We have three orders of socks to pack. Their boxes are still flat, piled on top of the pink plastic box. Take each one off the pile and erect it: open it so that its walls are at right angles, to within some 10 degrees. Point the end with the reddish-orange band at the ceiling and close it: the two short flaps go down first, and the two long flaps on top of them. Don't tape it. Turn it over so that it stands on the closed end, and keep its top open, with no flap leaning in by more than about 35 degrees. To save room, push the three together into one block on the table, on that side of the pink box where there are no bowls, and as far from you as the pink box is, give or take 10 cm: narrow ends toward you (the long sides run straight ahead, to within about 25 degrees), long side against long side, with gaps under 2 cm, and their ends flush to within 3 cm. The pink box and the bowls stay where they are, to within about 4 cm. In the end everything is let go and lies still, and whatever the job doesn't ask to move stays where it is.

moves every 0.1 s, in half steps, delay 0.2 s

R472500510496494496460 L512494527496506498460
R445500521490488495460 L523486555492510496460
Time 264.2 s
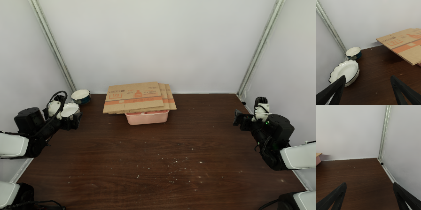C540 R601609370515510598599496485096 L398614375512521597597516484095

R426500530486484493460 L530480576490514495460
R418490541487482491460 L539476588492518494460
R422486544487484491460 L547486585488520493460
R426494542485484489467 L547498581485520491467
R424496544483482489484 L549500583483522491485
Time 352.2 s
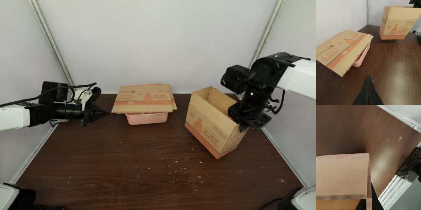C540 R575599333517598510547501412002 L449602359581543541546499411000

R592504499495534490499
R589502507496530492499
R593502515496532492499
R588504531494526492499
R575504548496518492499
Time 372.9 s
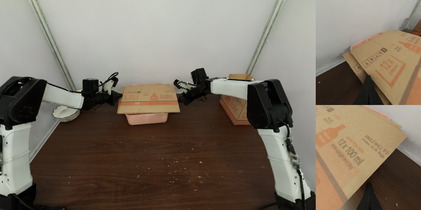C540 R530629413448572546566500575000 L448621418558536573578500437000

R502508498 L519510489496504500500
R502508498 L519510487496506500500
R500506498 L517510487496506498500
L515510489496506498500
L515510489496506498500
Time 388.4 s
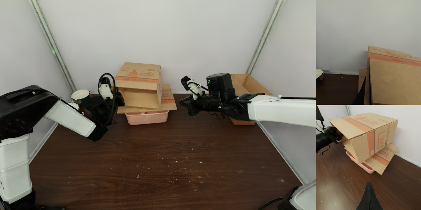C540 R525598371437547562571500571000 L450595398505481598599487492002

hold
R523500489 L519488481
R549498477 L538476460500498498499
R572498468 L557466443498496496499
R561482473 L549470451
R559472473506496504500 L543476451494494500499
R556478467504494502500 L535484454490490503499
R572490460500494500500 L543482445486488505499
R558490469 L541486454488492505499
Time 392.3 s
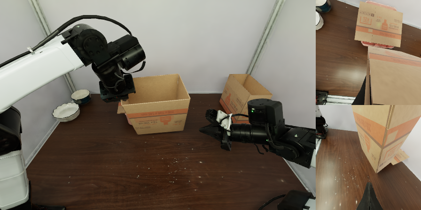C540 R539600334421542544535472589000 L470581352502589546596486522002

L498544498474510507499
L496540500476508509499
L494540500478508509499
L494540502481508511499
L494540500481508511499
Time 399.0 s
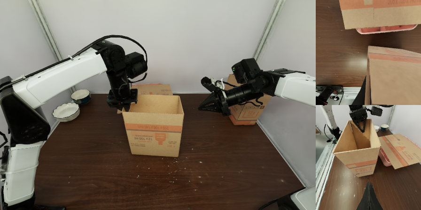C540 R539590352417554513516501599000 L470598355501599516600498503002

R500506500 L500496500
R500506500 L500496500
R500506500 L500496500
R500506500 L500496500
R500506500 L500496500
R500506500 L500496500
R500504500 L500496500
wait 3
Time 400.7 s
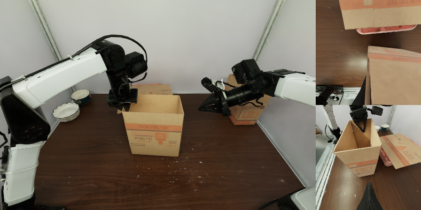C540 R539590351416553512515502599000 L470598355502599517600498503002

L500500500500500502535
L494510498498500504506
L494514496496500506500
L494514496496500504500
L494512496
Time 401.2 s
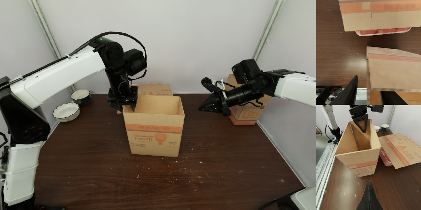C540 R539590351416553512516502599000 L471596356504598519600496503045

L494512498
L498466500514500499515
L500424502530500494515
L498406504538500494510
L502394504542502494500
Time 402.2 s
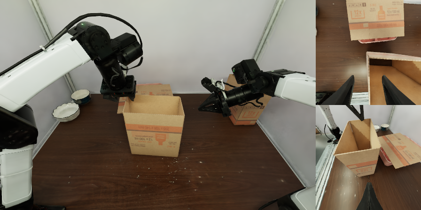C540 R539591352417554512516502599000 L470581355505593538600494500059

L445428513528516500500
L427452516514520503500
L445476519512532503460
L475500513512546501460
L500512506512558497460
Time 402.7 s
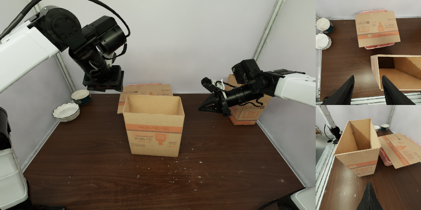C540 R539591352417554512516502599000 L460569354506586551600497494053

L512504507516564491479
L517492513519564487487
L515492515521564487500
L517492513521566487500
L519496513519566489500
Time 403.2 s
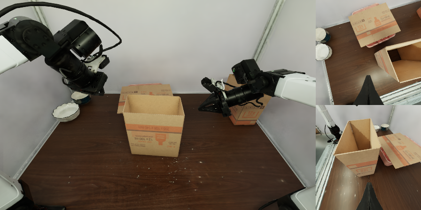C540 R539591352417554512516502599000 L452573352518585549594499467000

L519494511519568489500
L517494509519568489500
L523502509519568483500
L529506508519570477500
L537510508520570473500
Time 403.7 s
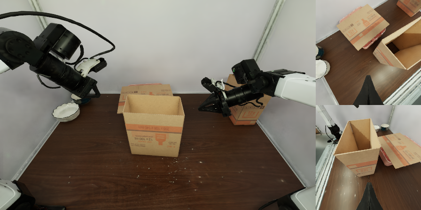C540 R539591352417554512516502599000 L448576353536582545579499439000

L541510508520570469500
L542508506520570469500
L540504506520570467500
L536502504522570467500
L536510504518570467500
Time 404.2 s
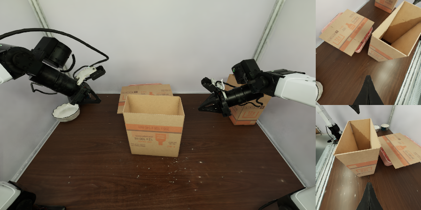C540 R539591352417554512516502599000 L447582353557576532555494416000

L534518502514568469500
L532518502512562471500
L528516496511556473500
L524510491509550473500
L522508491507548474500
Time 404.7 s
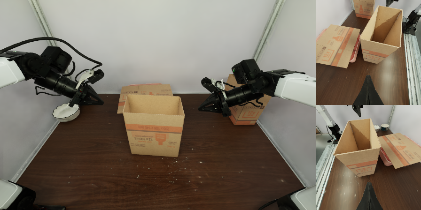C540 R539591352417554512516502599000 L449585354574565515524495403000

L520506493507546474500
L518498497507536476500
L516488497505526480500
L516482495503516484500
L516480499503510486500
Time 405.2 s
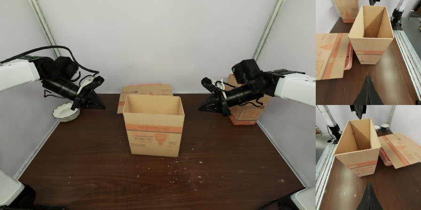C540 R539591352417554512516502599000 L450590353581559499501497400000

L514484501499508486500
L512486503499506486500
L512486503497504488500
L510492503498502492500
L506494502
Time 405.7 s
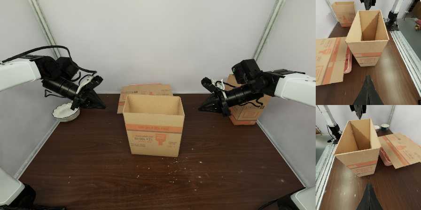C540 R539591352417554512516502599000 L451589353583556496496499400000

L502496502
hold
hold
hold
hold
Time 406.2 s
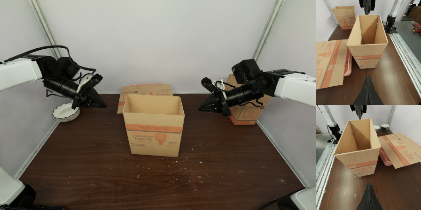C540 R539591352417554512516502599000 L452588353585553495495499400000

R475490491500500496500 L528500502500508504500
R449482481500500492500 L558496503500516508500
R428472474499502490500 L584494501501522512500
R435464482502504492500 L574500494499520514500
R438458504506508496500 L564506490497510514500
R439460519508510500500 L556508491497500512500
R433472524508508502500 L556514491499496510500
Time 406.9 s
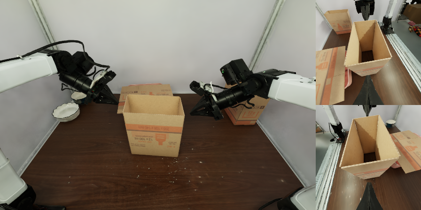C540 R530591346420559508513505599000 L464585354583554486484500401000

R429486524506504502500 L560516497500496508500
R439504527506506502500 L552526505504496506500
R449508527506506502500 L542534508502494506500
R459502524508506504500 L533540508502494506500
R467504522508504504500 L524544507502494508500
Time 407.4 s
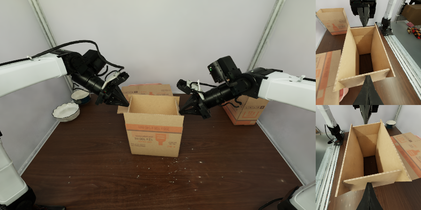C540 R520590346421560510515504599000 L474585351582555484482498402000

R473512520506504504500 L518544507502496508500
R477518515 L516542507502496506500
R479524511 L514542505502498506500
R480528509 L512542503502498506500
R482528509 L510542501504498508500
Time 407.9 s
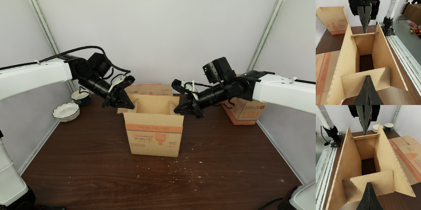C540 R516591348420558513517501599000 L478589352582555485483497401000

R484526509 L508540502504498508500
R486522509 L506534502502498508500
R488516509 L504528502502498506500
R488512507 L504524502502498506500
R488512507 L504524500502498506500
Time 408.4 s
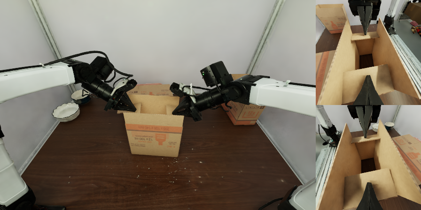C540 R515594348420558513517501599000 L479592352582556485483497401000

R490512507 L502524500502498506500
R490512507 L502524498502498506500
R492512504 L502520498502498506500
R494508502 L502510500
hold
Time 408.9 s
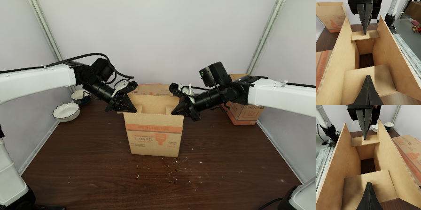C540 R514595349420558513517501599000 L480594352581557485484497401000

hold
L496502500
L496502498
L496502496
L496502496
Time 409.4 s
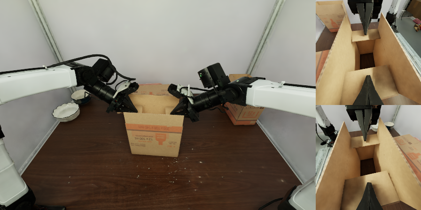C540 R514595349420558514517501598000 L480595352581557486484498401000

L496502496
L496500498
L496500498
L498500498
R504456500502500498500 L496458498496498502500
R506414500504498496500 L494414498492498504500
R496378498506498494500 L502378502486494507500
R488356497512498493500 L516360507482494505500
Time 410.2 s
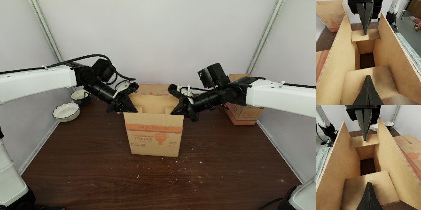C540 R514594349420559513517501598000 L480594352580559486485497401000

R478406463509498489500 L531410524476492505500
R470460434503498486500 L542464538470490506500
R469500420501500484500 L545502550470490506500
R469502420503502486500 L547514559474484499500
R472496427507506490500 L552506563481480491500
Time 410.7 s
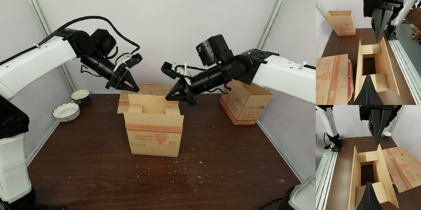C540 R507575345421559515514494599000 L484574359579560488490493401000

R472496429510508491500 L556502565485476485500
R481494451508508494500 L551488555495482482500
R480512469512508495500 L559504553495484484500
R475530487514508495500 L561524547493488488500
R477534491514508497500 L558526539493490490500
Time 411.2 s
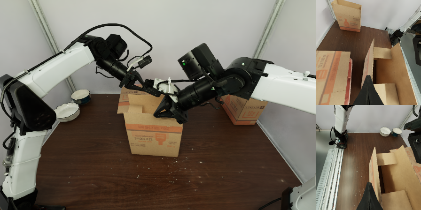C540 R498579329426566514510490599000 L491580369580559490504478402000

R483524511512504501500 L543522514494498494500
R492514539510506505500 L528510492498504498500
R499504558508506506500 L517492473500508500500
R502502562506504504500 L510486463500510500500
R503498560 L507486456498512502500
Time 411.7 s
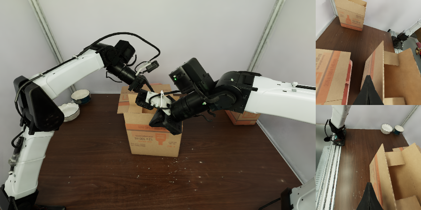C540 R495586329428567518512486598000 L497586371579561490508473404000

R501490552504498504500 L503484452498514502500
R497482550506496508500 L501486450498516504500
R495476548507494510500 L501488450500518504500
R495484544509494510500 L501492454502516500500
R494490542509494510500 L502496460506512496500
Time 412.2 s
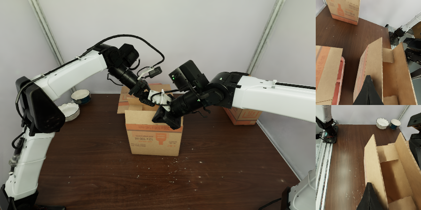C540 R497592338431570519514487598000 L497589363573566482506467406000

R492486533509496510500 L502494470506510494500
R493490524507496510500 L507486482511506487500
R493494518506496508500 L514474497517506483500
R495498514504494508500 L514478499515506483500
R499506512504496504500 L516480501513506485500
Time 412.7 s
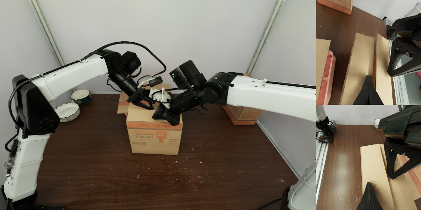C540 R497593343429568520515486598000 L495594356569568477504464407000

R501510510 L516486501511506485500
R500508508 L514492501511506487500
R500506508 L512498499509504487500
R500506508 L512498499507504490500
R502504508 L512498499506504492500
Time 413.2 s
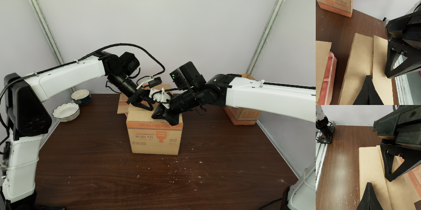C540 R496594344428567521514485598000 L495595356571567479503467406000

R502502506 L512496501504504494500
R502502506 L512498499502504494500
R502504506 L512496499502504494500
R504502506 L512498501502504494500
R502502506 L510498499502504494500
R502502502 L510498501502504494500
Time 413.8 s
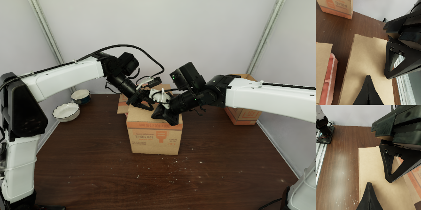C540 R496595344428566521514484598000 L496595356572566480502469405000

L508498502502504496500
L506498502
L504498502
L504496502
L504498502
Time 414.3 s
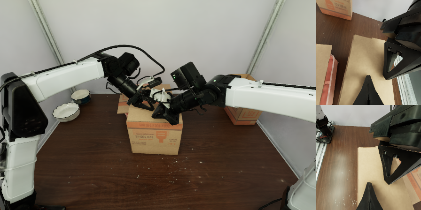C540 R496595345427566521513484598000 L496594356573566480501470405000

hold
hold
hold
hold
hold
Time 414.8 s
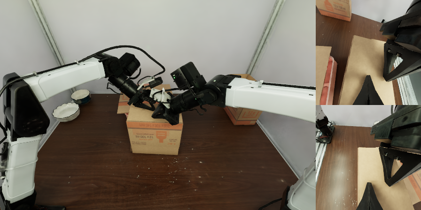C540 R496595345427566521513484598000 L497594356573565479499470405000

L496498500
hold
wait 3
R500472500 L498468500
R502442500 L498438500
R530434500 L470434500
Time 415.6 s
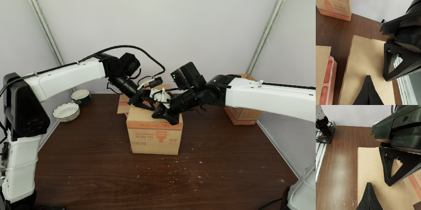C540 R496595345427566521513484598000 L497594356573565479500469405000

R556430503 L438452494
R584436501 L407482487492500504500
R572440498504498506500 L417484491492498502500
R564444490495504516540 L421468484489486491540
R553458489485510525540 L432460474487478481540
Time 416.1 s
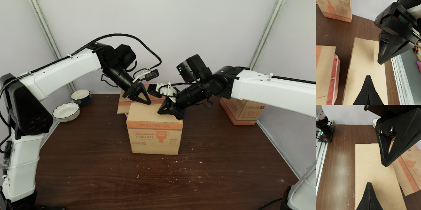C540 R503590347429568520515486598000 L491588357572567480501470405000

R556470493474516532540 L434464468481470475540
R554462501472520540537 L439454483480462467537
R546448507473522546532 L444458497480458463532
R540446504473520550517 L448470501476458463517
R534448502473518550500 L456480498474462461500
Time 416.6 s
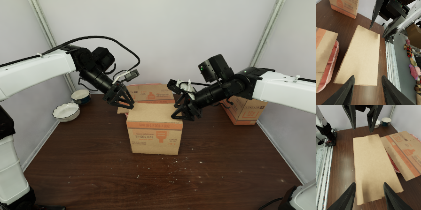C540 R516590347425564518525502597065 L476586353577562484514460409066

R532452502471516550500 L460482498472464460500
R530456502471514550500 L464488498472468458500
R528458504471512548500 L464490498472470458500
R526464503469510548500 L470496498469474456500
R524466503469508548500 L470502498469476456500
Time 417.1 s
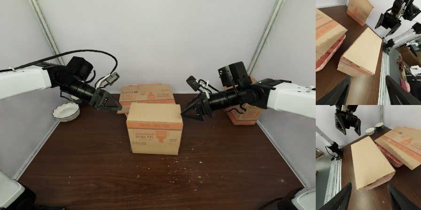C540 R526590349415549518536530588074 L466589351588547496528441424074

R522472501469506546500 L478510495467480456500
R520476501469504546500 L480516495467482456500
R516478501468502544500 L488526497467486456500
R514486501468500544500 L492532498467490456500
R508496502468498540500 L500538500472494458500
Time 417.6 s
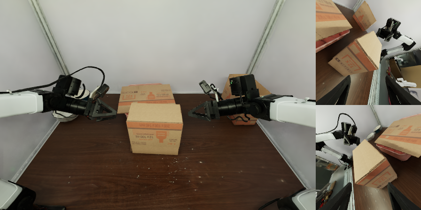C540 R532594350407534516534560572074 L460598349596529503526419447074

R504506504468496538500 L506548504472496460500
R500498504476494529500 L506536504480498467500
R498496506480494527500 L508540500482500471500
R496496506483492525500 L512546497482502473500
R498506504481492523500 L516544493487504475500
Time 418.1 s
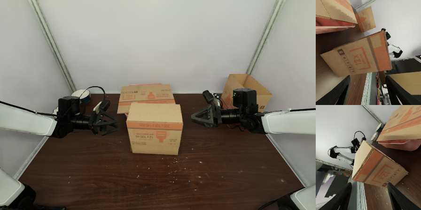C540 R534601350402519511522582553074 L460611350599512505513406470074

R494526502475492521500 L513516489495504480500
R492528502475492521500 L505484486507504484500
R490520503481492519500 L499460486513502487500
R490512503487492517500 L497468486512502491500
R488498503495492514500 L497482486506502496500
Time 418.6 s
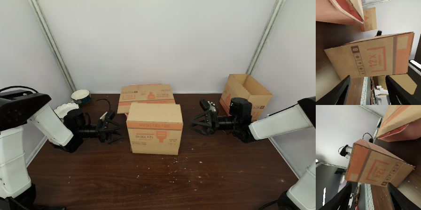C540 R533611350401510505511593535074 L463621351600503505504402482074

R490496503497494512500 L497490484
R490496503498494508500 L497494488
R490494503500496508500 L498494492
R490492503500496506500 L498492496
R488496503500496506500 L500494498
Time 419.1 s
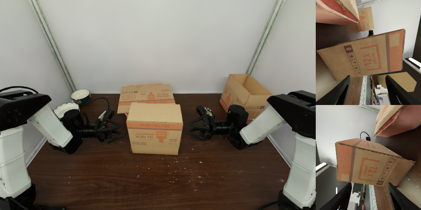C540 R532617350400505501505597524074 L463619349600500504501402479074

R488498503500496506500 L500496500
R486498505500496506500 L500496502
R488490507502498506500
R488482509506498506500
R488476509510498505500
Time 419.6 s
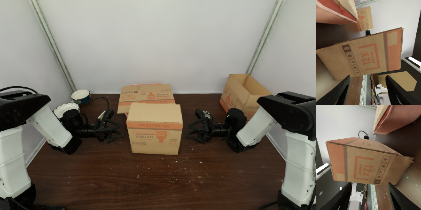C540 R532621349400503499503598518074 L463618349600500504501402478074

R488476509510498503500
R491480511510500503500
R491480511510500503500
R491480511508500504500
R493484510508500502500
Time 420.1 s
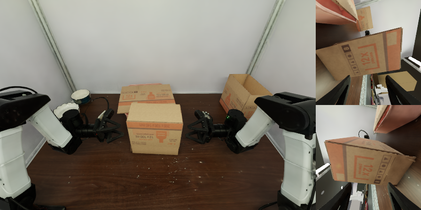C540 R532620349400502498502598518074 L463618349600500504501402478074

R496490508
R500494504
hold
hold
hold
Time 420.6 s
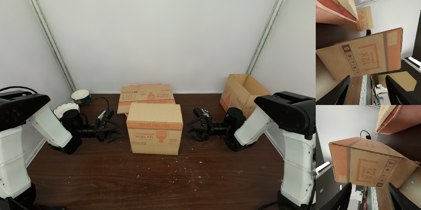C540 R530618350400501498501598521074 L463618349600500504501402479074

R502496502
hold
hold
hold
hold
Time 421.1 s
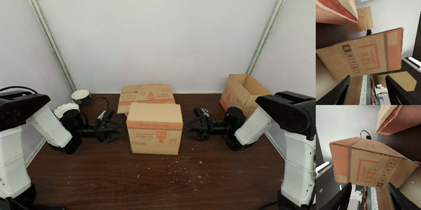C540 R530618350400502498501598522074 L463618349600500504501402478074

R491500511 L519500513
R481500517500502500500 L533502522
R477500521 L540502528
R469506516 L539510522
R466512508 L533522514492498502500
R466516506494504498500 L531526510490498503500
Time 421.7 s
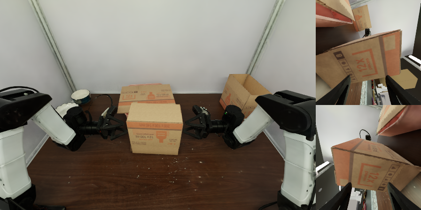C540 R529616352400501497500597524074 L467616351600499501499403474074

R474518505494504498500 L523522509492496502500
R480520507494506498500 L519520511492496502500
R480520509494506498500 L517520509492494502500
R476520507494504498500 L521518509494496502500
R472520504494502498500 L524518507494498502500
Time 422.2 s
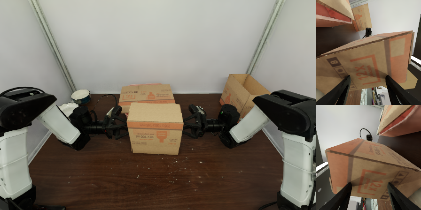C540 R524616352400501498500597524074 L471616351600499501499403475074

R466522502494500498500 L530518502494500502500
R466522500494500498500 L530518498494502502500
R468522500494500498500 L530518494494504502500
R468522498492500498500 L529518488494506502500
R468522498492500498500 L529518484494508502500
